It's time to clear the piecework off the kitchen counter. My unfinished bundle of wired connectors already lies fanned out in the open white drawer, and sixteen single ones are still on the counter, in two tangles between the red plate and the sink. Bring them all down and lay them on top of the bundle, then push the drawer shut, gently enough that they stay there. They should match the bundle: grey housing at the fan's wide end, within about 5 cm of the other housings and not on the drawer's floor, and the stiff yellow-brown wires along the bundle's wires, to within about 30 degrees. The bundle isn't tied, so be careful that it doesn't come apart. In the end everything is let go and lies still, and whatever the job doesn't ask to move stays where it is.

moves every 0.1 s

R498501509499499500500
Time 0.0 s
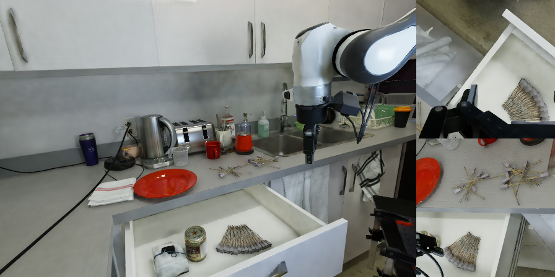C514 R573557392512598514450519416089e672450349

R496502518498497501500
R491504543497495501500
R486505565497494502500
R481507585496494501500
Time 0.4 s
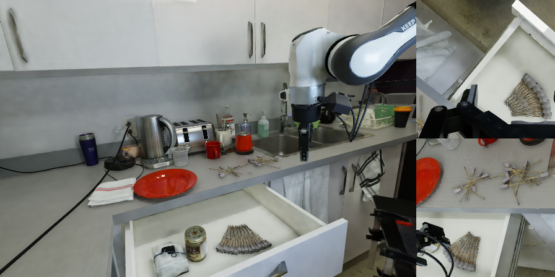C514 R572558402510599512453515413089e669449352

R477508596496493501500
R474510601496492501500
R472511603496492501500
R471511603496492500500
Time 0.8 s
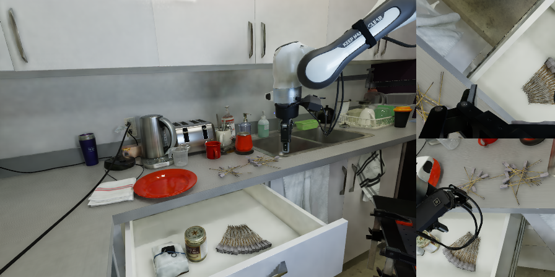C514 R567560429506599509458511410089e657451364

R470510602496491500500
R468510602496491501500
R468510601495492502500
R469510597494492502500
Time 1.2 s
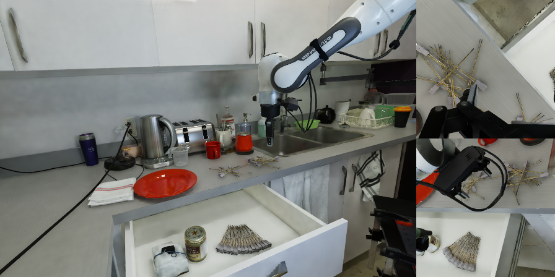C514 R561563458504600508465509407089e644457379

R471509594493492502500
R473507582493492501500
R475506571494493502500
R479504553494493502500
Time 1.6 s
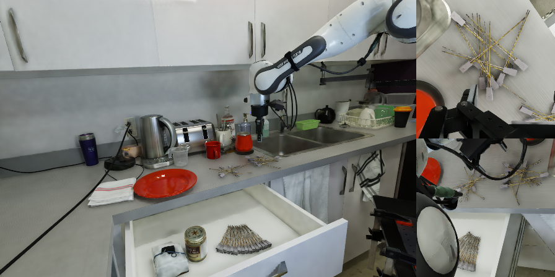C514 R556566482502600504471505404089e634467394

R482502539495494502500
R486499523495495501500
R489497512496497501500
R492495506497498501500
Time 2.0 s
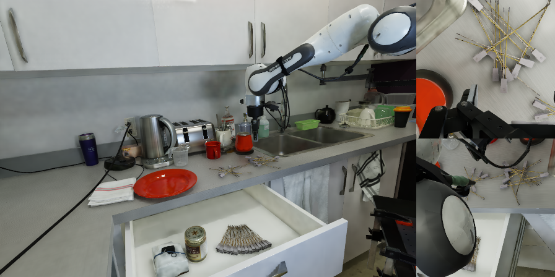C514 R553567489501600502475503403089e631473400

R494495503497499501500
R496495501497499501500
R497496501497499501500
R497497502
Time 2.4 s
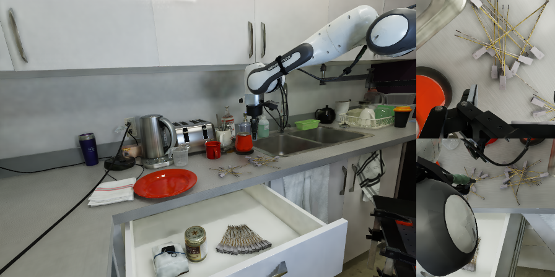C514 R552566489501600501476501403089e630474400

R498499502
hold
hold
hold
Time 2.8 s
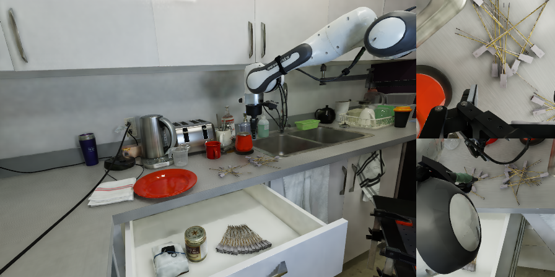C514 R552566490500600500476500403089e630475401

hold
hold
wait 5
R504504503500512500476
R506509507500523500476
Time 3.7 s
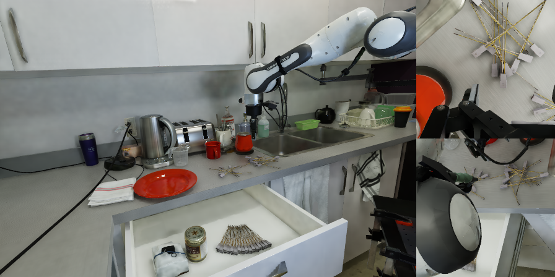C514 R552566490500600499472499404081e630476402

R512522518501536500460
R518535528501544499463
R518547532501548499460
R515554534502550500469
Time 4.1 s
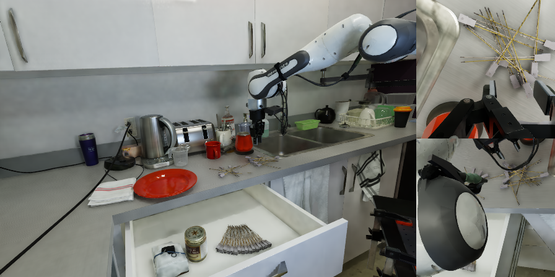C514 R558575495501600498435499424045e629479404

R507551527503548500478
R501545520503545500487
R496532512503531500500
R494522508503519500500
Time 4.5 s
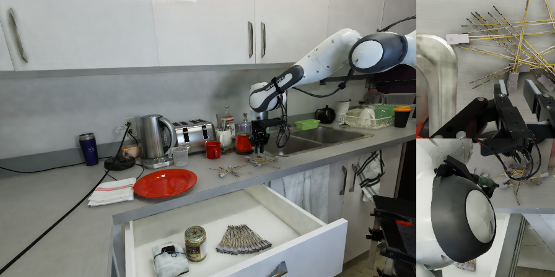C514 R560588500500600497411499454027e626484408

R495511507503510500500
R496505507503506500500
R497502508503504500500
R498501507503503500500
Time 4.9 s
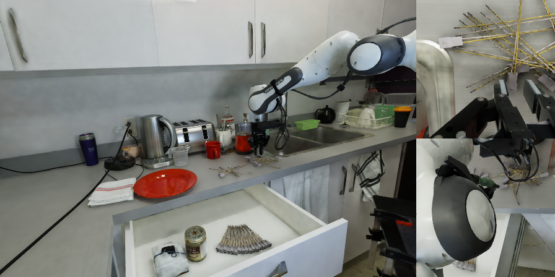C514 R560590500500600497409499458027e625485408

R498502507503502500500
R498503506503502500500
R498503505503502500500
R499503503
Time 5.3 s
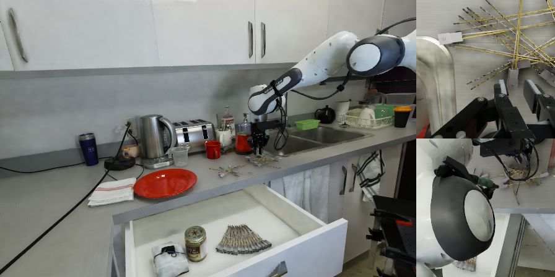C514 R559590501500600500408500460027e625486408

R499502501
hold
hold
R502499500
hold
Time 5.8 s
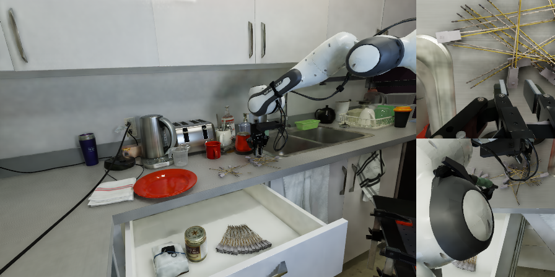C514 R559590502500600501408500461027e624486408

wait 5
R501504498
R501509498
R501511498
R500511499
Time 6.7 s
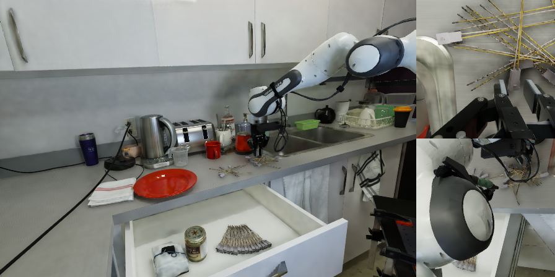C514 R559592501500600501408500461027e624486408

R499509499
R499506500
R499504500
R499503500
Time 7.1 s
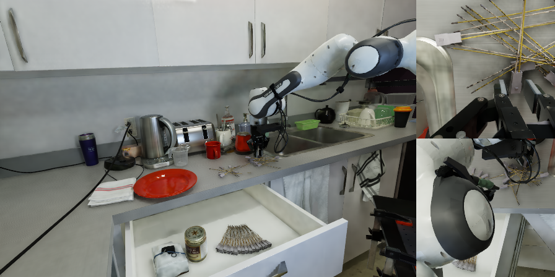C514 R559593502500600501408501461027e624487408

R498503500499499500493
R498503500499499500493
R498503500499499500483
R498502501499499500488
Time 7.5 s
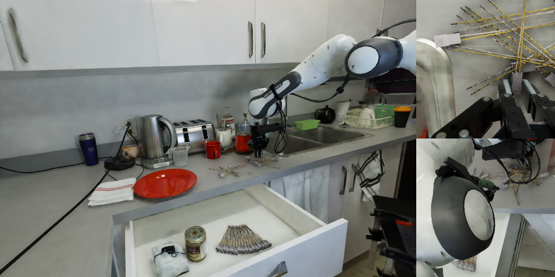C514 R559594501501600500408501461015e624487408

R498500501500499500482
R498499502500500500488
R499496502500500500488
R499493502500500500488
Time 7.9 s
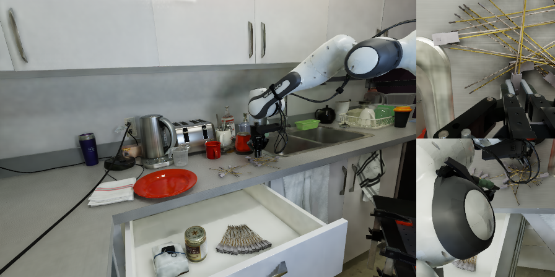C514 R559593502500600501408500460012e624487408

R500484501
R501476500
R502467498
R504460496
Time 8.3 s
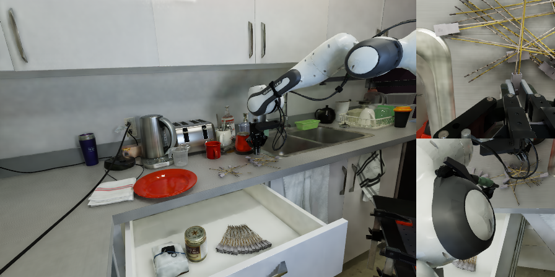C514 R557589503499600501408500460012e624486408

R505462494
R507468494
R507479493
R508488494
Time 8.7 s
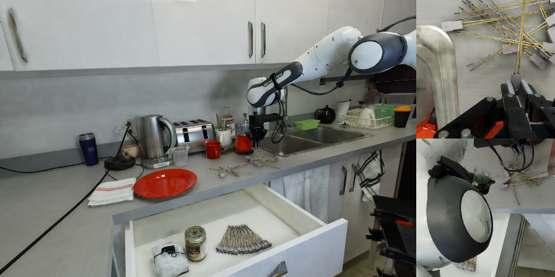C514 R557581503498600501408499460012e625484407

R508493494
R508495494
R507495494
R507495494
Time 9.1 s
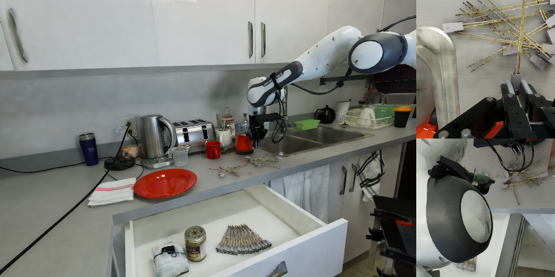C514 R557581503499600501408499460012e626484407

R507494495
R506495496
R505496498
R504499498
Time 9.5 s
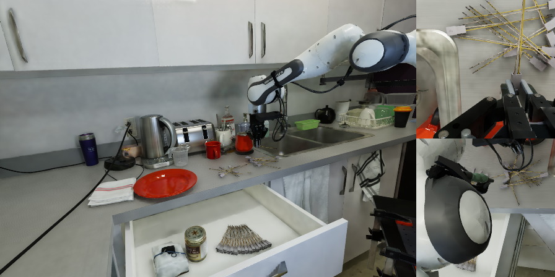C514 R558579502500600500408500460012e626483407

R503501498
R502502498
R501502499
hold
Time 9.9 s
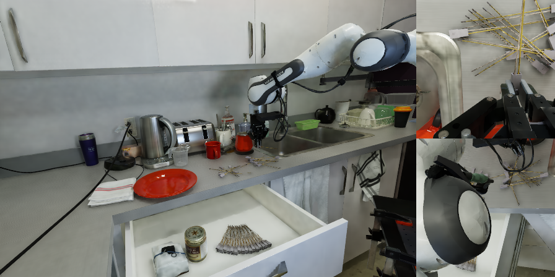C514 R559579501501600500408501460012e626483406

hold
R498500501
R498500501
R498500501
R498500501
R498500501
R499500501
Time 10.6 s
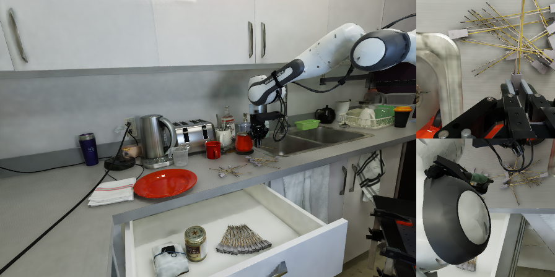C514 R559579501501600500408501461011e626482406

R499501501
hold
hold
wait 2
R497500491499485500490
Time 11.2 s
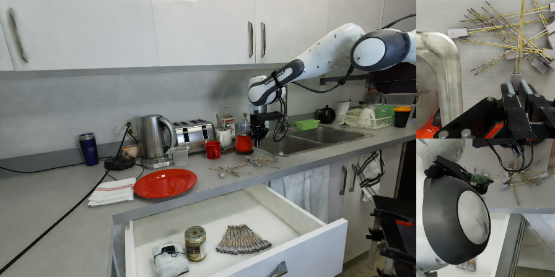C514 R559579501501600500409501460011e626482406

R494500482499471500490
R486500459498457501490
R481499440497448501490
R477497422497442502490
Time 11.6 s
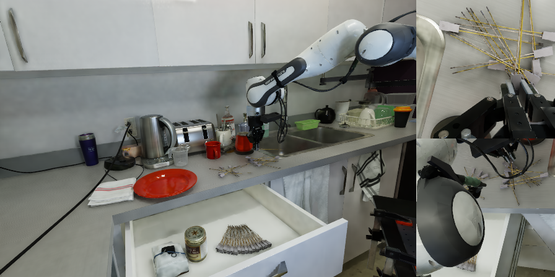C514 R554581491501600499432500427011e627479403

R477496411497438502490
R478495406498434503490
R480495405498432503490
R481496407498431503490
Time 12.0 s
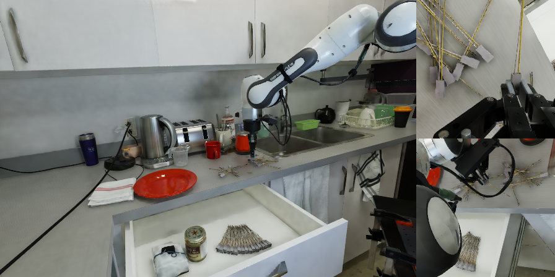C514 R544580463500600496491496400011e630470394

R481497409498431504490
R480497411498431504490
R479497413499432505490
R478497414499434505490
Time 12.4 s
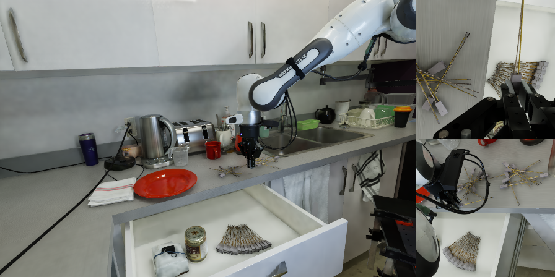C514 R536580434500600493557495418011e632465387

R477497415499436506490
R476500416499440506490
R475503417499443506490
R476522426499456505490
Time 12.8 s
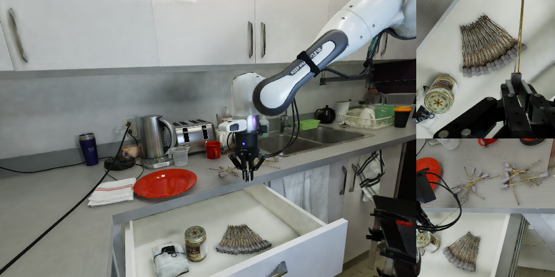C514 R528581406500600492594498465011e631463381

R477539434499467504490
R482561457499480503490
R485578476498489502490
R488579494497495501490
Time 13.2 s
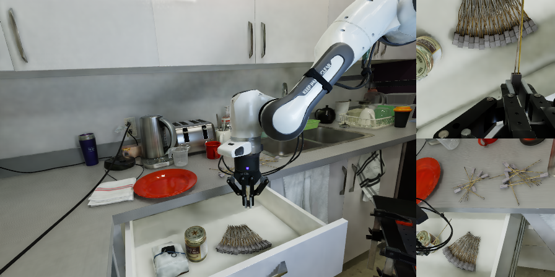C514 R525596389499600493599500487011e625467381

R489573505
R489555509
R487539508
R485521507
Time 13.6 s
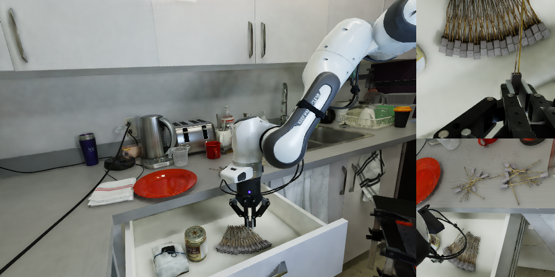C514 R526613390500600491599499488011e618475386

R484509506
R485503506
R486502507
R488503507
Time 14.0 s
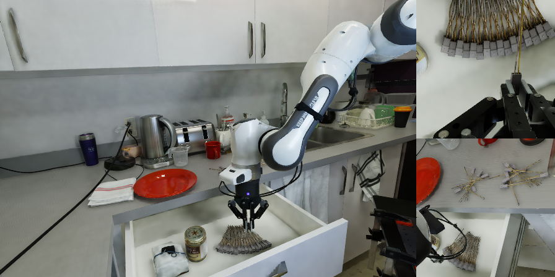C514 R525613390499600491599500488011e617476387

R489504507
R491504505
R494504503
R497503501
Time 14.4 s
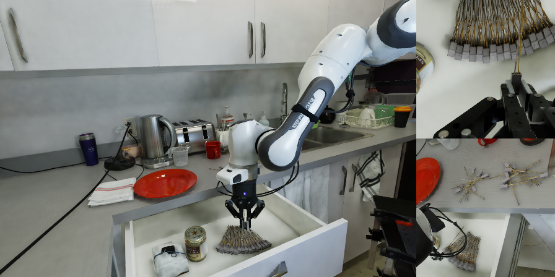C514 R522614391498600491599500487011e616477387

hold
hold
R502498500
R502498500
R503498500
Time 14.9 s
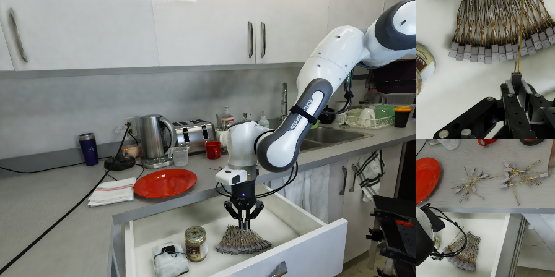C514 R522615391498600490599500487011e615478387

R502498500
R502498500
R502498500
R501498500
R501498500
R495503501
R490508503
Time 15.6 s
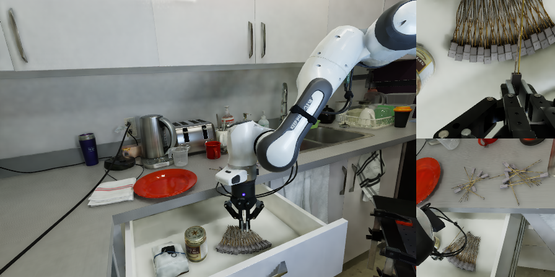C514 R522615391499600491599500487011e615479387

R477522506501499500490
R465536508
R464547507
R468553506
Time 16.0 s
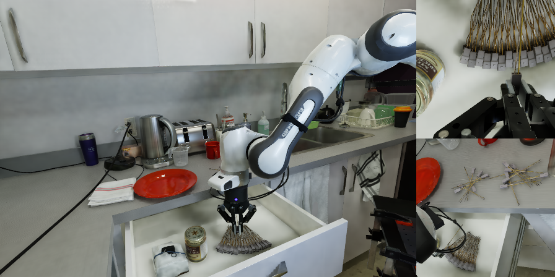C514 R515621393499600492599500488011e610485388

R477547504
R483537504
R487526503
R490519502
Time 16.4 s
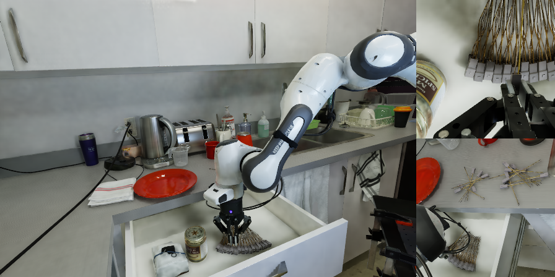C514 R512631394501600492599498488011e605494390

R492514501
R493513500
R493511500
R494509500
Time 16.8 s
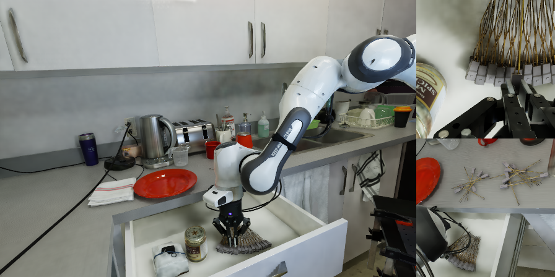C514 R512632394501600491599498488011e604495390

R494508500
R494507500
R494507500
R494507500
R495507500
R496506500
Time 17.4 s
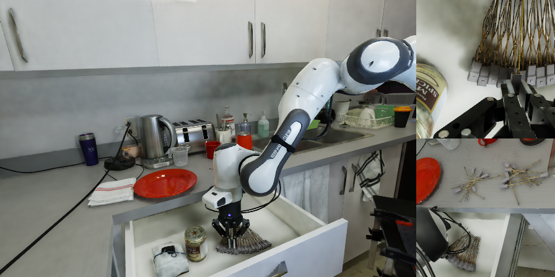C514 R511634394500600491599499488011e603496390

R497504500
R498501500
hold
R500498500
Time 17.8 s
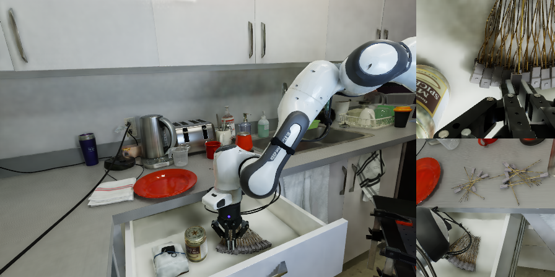C514 R510635394499600491599500488011e603497390

hold
hold
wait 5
R501498500500499500514
R501498500500499500511
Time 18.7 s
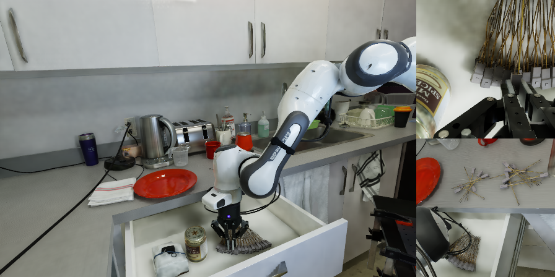C514 R510634394499600491599500488015e603497390

R501497500500499500511
R501495500
R501486500
R502478500
